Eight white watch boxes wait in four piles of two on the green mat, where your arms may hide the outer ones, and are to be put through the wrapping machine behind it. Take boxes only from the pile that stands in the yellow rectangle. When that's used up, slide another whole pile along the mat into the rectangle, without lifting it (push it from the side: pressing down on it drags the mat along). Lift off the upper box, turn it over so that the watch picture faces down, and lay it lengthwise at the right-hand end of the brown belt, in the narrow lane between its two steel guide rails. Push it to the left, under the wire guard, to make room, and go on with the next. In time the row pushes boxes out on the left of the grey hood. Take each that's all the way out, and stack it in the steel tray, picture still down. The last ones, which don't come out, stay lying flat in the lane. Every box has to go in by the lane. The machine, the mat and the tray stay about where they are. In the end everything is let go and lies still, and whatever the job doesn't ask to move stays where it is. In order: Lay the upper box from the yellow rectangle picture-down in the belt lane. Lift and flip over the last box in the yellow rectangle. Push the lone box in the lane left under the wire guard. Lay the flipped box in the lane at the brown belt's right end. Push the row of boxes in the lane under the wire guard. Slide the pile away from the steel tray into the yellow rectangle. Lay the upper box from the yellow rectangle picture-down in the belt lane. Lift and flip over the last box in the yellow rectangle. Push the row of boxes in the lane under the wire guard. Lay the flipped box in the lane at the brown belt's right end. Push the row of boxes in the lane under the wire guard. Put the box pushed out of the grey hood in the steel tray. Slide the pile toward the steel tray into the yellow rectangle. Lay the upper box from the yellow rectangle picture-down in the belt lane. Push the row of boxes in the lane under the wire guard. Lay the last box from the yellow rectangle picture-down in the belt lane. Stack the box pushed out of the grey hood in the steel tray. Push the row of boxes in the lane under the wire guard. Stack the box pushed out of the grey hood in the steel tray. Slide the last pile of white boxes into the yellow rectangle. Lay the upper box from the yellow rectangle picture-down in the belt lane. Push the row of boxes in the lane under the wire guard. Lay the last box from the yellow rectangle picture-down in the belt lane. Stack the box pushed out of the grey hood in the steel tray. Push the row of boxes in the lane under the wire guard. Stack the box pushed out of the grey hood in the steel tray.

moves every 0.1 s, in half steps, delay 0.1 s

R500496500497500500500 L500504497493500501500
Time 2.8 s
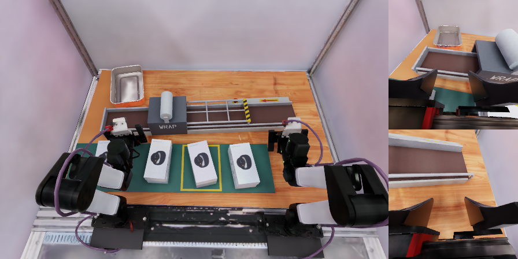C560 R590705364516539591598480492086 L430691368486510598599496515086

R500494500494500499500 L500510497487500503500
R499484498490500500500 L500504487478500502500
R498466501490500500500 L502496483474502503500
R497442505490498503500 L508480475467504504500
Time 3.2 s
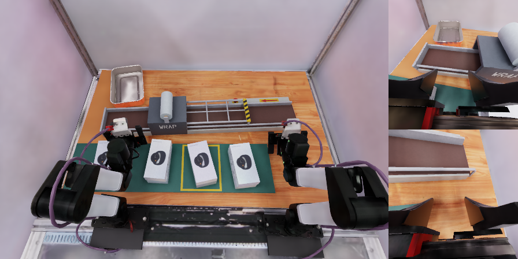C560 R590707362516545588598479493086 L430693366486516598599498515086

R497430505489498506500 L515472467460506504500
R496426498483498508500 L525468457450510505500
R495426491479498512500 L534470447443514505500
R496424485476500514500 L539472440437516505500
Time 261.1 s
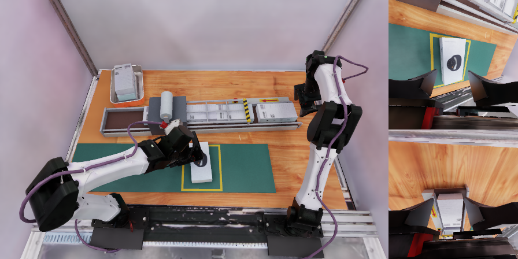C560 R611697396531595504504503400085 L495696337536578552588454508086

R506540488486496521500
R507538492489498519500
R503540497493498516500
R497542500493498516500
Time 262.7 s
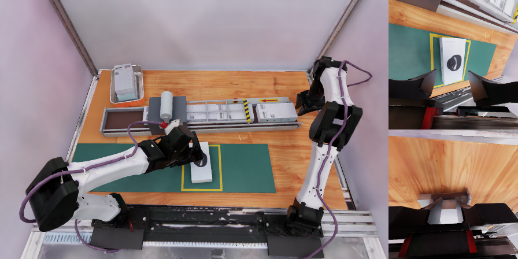C560 R613705395515599499504498400036 L495696337536578552588454508086

R503484503
R503484503
R503484503
R501486504
R503486503
R503486503
R503488503
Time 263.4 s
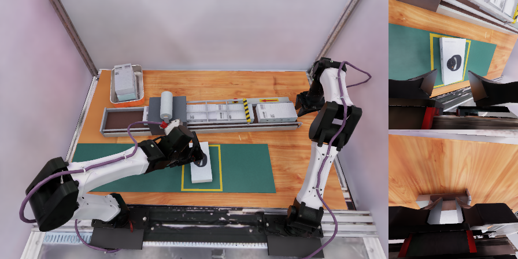C560 R613706395515599498504498400036 L495696337536578552588454508086

R503488503
R501488502
R501490502
R501492502
R500494500
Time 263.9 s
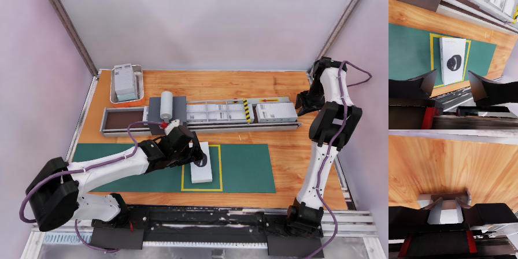C560 R613705395515599499504499400036 L495696337536578552588454508086

hold
hold
hold
hold
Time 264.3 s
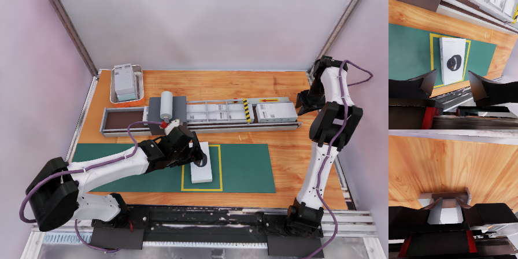C560 R613704396515599500504499400036 L495696337536578552588454508086

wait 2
R489502499498502501500 L502508506501500504500
R478500498498502504500 L506518513502500512500
R466498496501504507500 L513534513501500517500
R459494494500504510500 L520540515501502520500
R448496496500502513500 L520520512504502515500
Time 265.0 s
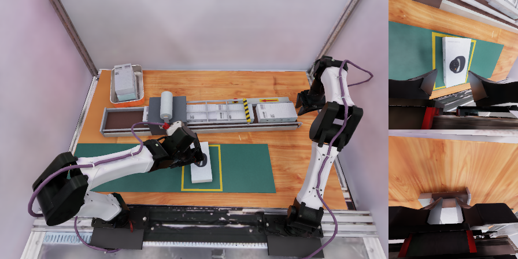C560 R612704395515599499503499400036 L495701338531581549591460510086

R440498502500500516500 L516500513508502507500
R434506502499500518500 L508486514508500501500
R430512500498500520500 L507482512510500500500
R425512499498500520500 L507482512507500499500
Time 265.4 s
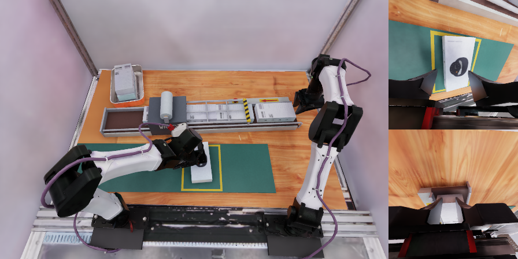C560 R608701395513599501502501400036 L497705338527583548593464510086

R417512503501500520500 L507482512507500499500
R416512501499500518500 L508484509507500499500
R414512502500500516500 L504490505
R405512500498500517500 L501506502501498507500
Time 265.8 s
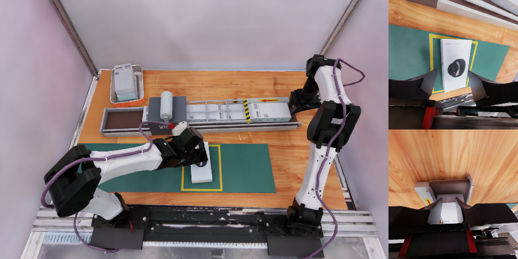C560 R603701395512599501501501400036 L497703339527582550593464509086

R391514498497500518500 L503520500499496511500
R378514495496498521500 L506528498496496521500
R374514494496498521500 L502542490492496532500
R373514489495498522500 L498542488490494539500
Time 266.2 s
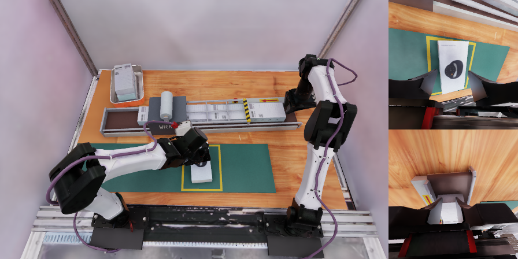C560 R597701395513599502501502400036 L500704340524582552594467508086

R373514489495500522500 L491536489491494543500
R372516488493500523500 L482532491491494546500
R371518486492500525500 L481528489492494548500
R370518489492500525500 L480526491493496542500
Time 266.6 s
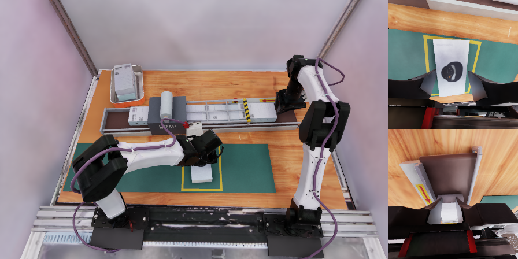C560 R587701395514599502501501400036 L502707340509586551599486507086

R370516489493500523500 L478524495493498539500
R370516489493500523500 L467518491494498525481
R372516488493500523500 L458514490496498514481
R375516488493500523500 L457512488496498508486
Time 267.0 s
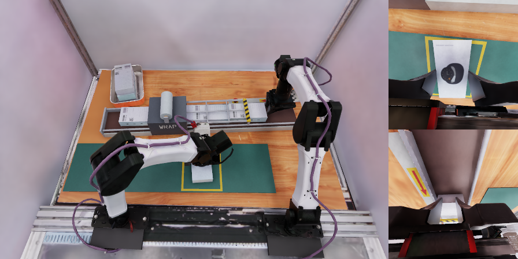C560 R577701395513599502501502400036 L503709340497587550600499507080

R376516487493500523500 L456512487495498507489
R386516486492498522500 L461504483492498506489
R398516485492496522500 L465496479489498506489
R416518488492496522500 L474478480490498500490
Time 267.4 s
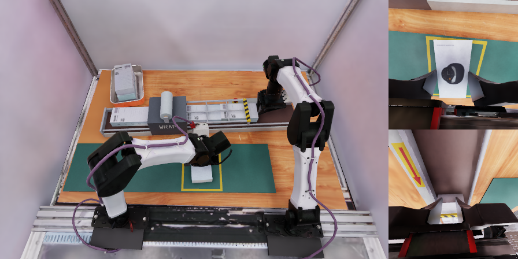C560 R568701394512599502502502400036 L502709340498586550600498507079

R430518490492498522500 L481460482491500492490
R451516496495496519500 L496446488492504478490
R462514500499494518500 L508438494494506467490
R482508507507492518500 L521442501492510458490
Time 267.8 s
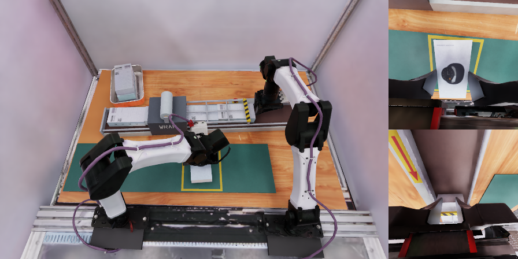C560 R565701394512599502502502400036 L502703339504587550600493506079

R500502513514492514500 L534452504490512452490
R521490519526494513500 L545458508489516448490
R536476525536494507500 L554458510488518443490
R544460526547492504500 L560454511488520440490
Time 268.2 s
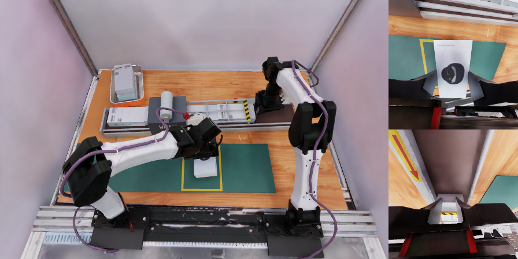C560 R567701394508599508504507400036 L507695342524585547596471503079

R541450529555490502500 L564448513488520438490
R524446517557482503540 L565442514490520434490
R508448507555474504540 L567436516492522432490
R492450493550464508539 L564430513493524431490
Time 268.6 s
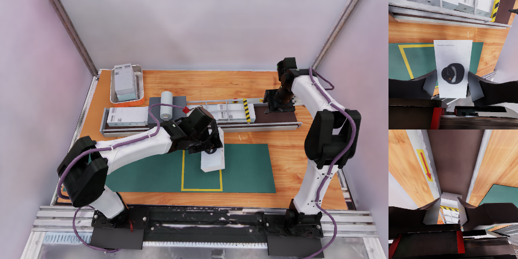C560 R573692392507595529506529404060 L514689346546578542586449500079

R483450485550458511511 L563424511492524429490
R478452479548454512507 L562422509493524428490
R474450474548452512500 L559424506491524428490
R473448473548450512500 L558426508491526428490
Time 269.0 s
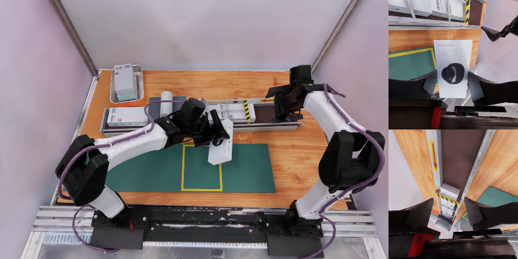C560 R573684385498587549518549415085 L521681350569562537568427495079

R472448471548448512500 L555430507489526429490
R471448467548448512500 L550438508489526432490
R468450464548446512500 L545438505489526432490
R467448462548446512500 L542438505490526434490
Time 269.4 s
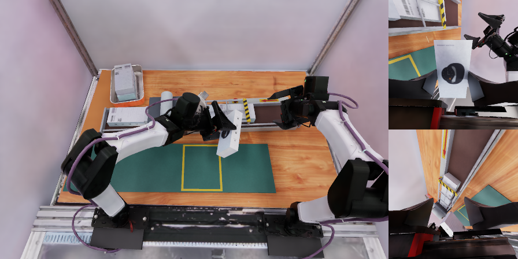C560 R573676378484575564529566431085 L529674354586541530545411494079

R467448460548444512500 L539436504489524435490
R468446457547444511500 L534442504488524438490
R468448454547444511500 L529446505489522442490
R468448451547446511500 L522458505490520452490
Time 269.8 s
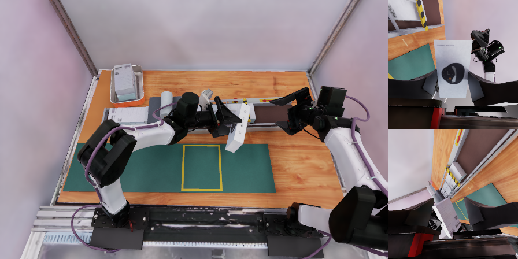C560 R571668369468560573537579451085 L536670357595520523521402499079

R471450451547450511500 L517466505493516462490
R468456467545460515500 L508462501497514471490
R462458482544468516500 L502456499502512478490
R450474502536476522500 L496456495506510482490
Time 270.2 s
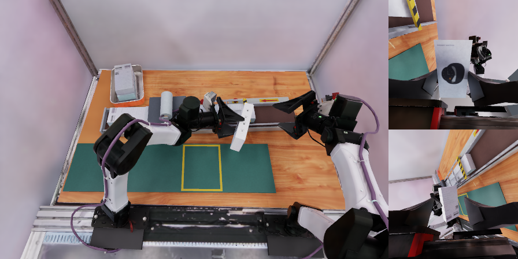C560 R569660362454544577539588473085 L539671359598509520508400505079

R447482514527484524500 L495462497506510485490
R448488519520488525500 L495470497504508489490
R453494515514488520500 L495474497504508489490
R464498513511490514500 L495480497504506492490
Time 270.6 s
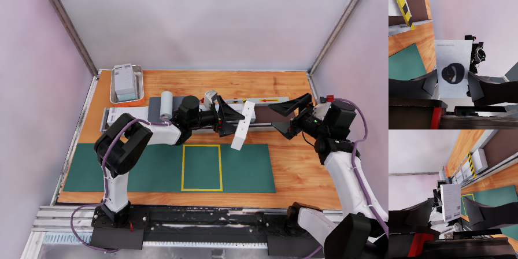C560 R563659362448532579532593483085 L539668358598505518504400504079

R473504509509490511500 L496486498503506495490
R475512507505490509500 L499496498
R475516504503490507500
R475518504501490507500 L500506500
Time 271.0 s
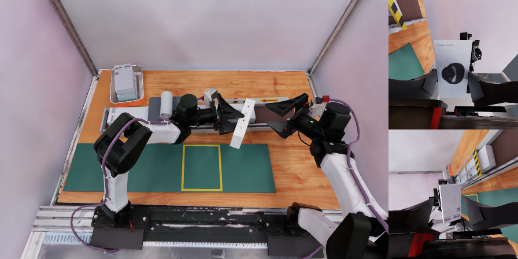C560 R560659362445527579528595486085 L539665358599501515501400502079

R475522504499490506500 L500506500
R482520507499492506500 L500506500
R485518507501492504500 L500504500
R491518508500494503500 L500504500
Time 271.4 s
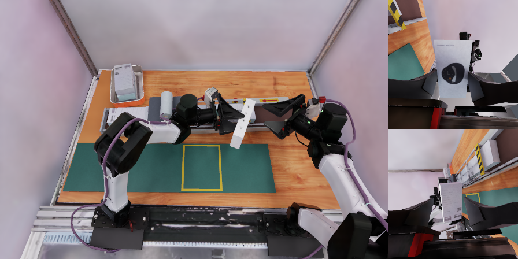C560 R558659362443526578526596487085 L539665358599501514501400502079

R491518508500494503500 L500506500
R491518508501494502500 L498506501
R491518508501494502500 L500504503
R492516506501494502500 L500504500
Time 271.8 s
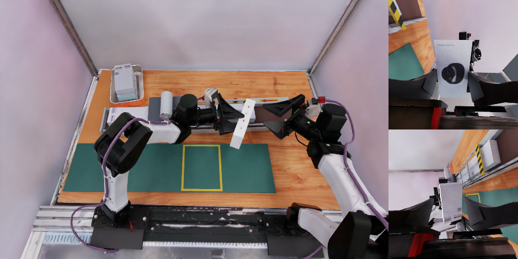C560 R558660362443526578526596487085 L539665358599501514501400502079

R494506502 L500504500
R494494499 L500504500
R495492497
R495496497
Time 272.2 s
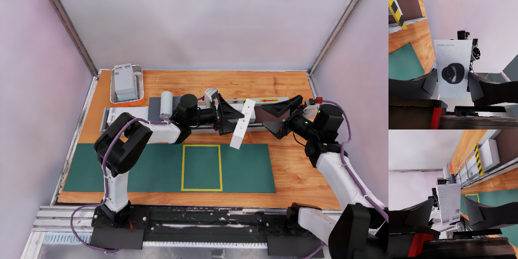C560 R558662363442525577525596487085 L539666358599501514501400502079

R497498497
hold
hold
hold
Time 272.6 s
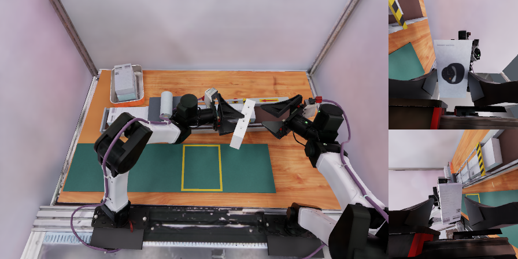C560 R557661363441524577525596489085 L539666358599502514501400503079

hold
R488496504497500503500
R473492511
R460494517497500505500
R459496525
R471500528501508502500
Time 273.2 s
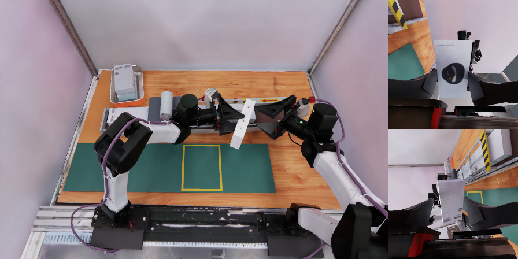C560 R551662362436525573524596487085 L539666358599502515501400502079

R483506527503510500500
R496508521504510499500
R504516517505508496500
R507522512502508499500
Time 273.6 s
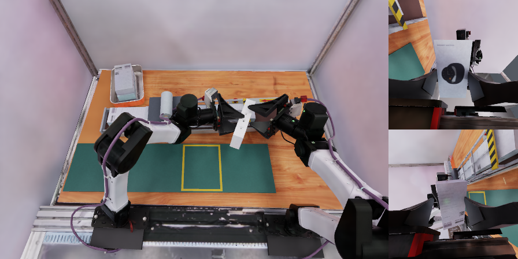C560 R547663364436525573523597487085 L539666358599502515501400502079

R506524511501506502500
R503522510504506505500
R502518512506506508500
R501508514510506512500
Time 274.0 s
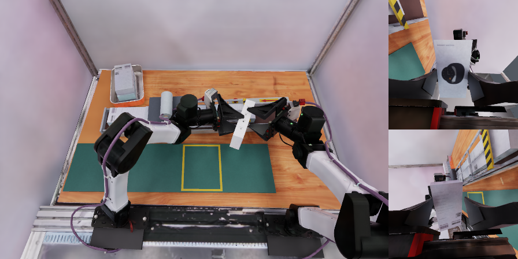C560 R547667364436524573521597486085 L539666358599502515502400503079

R498506514512506518500 L501494502
R497500515512508524500 L501492502
R497496515513508528500 L500490500
R496488514510508528500 L500488500
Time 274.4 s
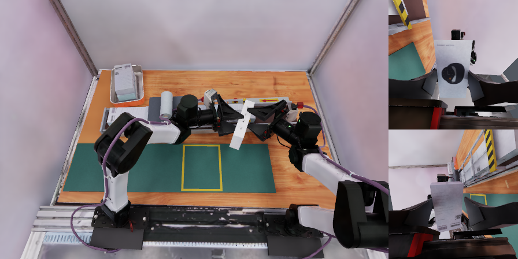C560 R546668365436515575512599491085 L539667358599504516503400504079

R496482511510506528500 L502488499
R499480508508506519500 L502488499
R502482509507506512500 L502490499
R505484509505506506500 L500492500
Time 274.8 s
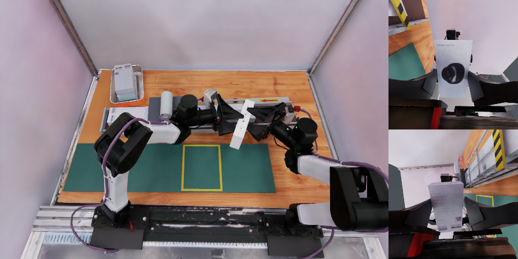C560 R544668365434506575501600493085 L539667359599503516502400503079

R505490509505506503500
R505496509503506500500
R505498509503506500500
R506500508
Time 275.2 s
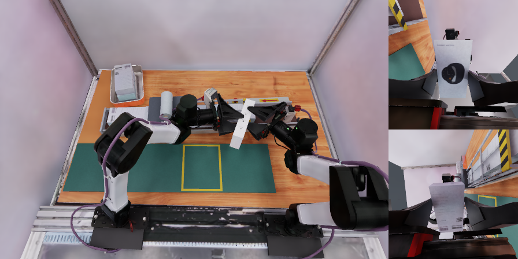C560 R544666365434503575499600495085 L539666358599501515501400502079

R505500506
R504500505
hold
hold
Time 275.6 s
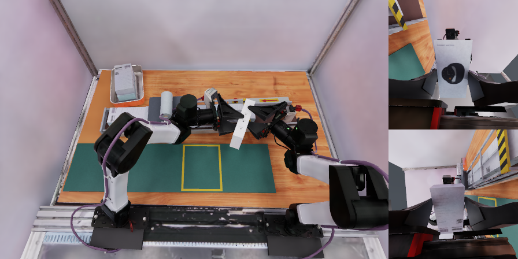C560 R545666366436502577499600496085 L539666358599501515501400502079

hold
L500504500
L500504500
hold
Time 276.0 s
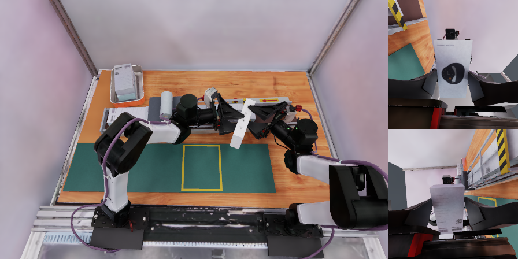C560 R545666366436502577499600496085 L539666358599501515501400502079

hold
hold
hold
R503498500500500500482 L500500497
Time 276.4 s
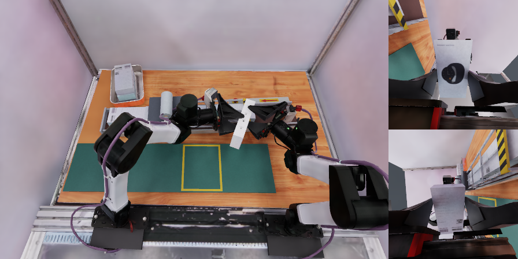C560 R545666366436502577499600496085 L539666358599502515501400502079

R504496502500500500481 L502502496
R503498500500500500486 L500500497500498500514
R500498500500500500488 L500502500500498500508
R499498498500498500488 L497502503500498500507
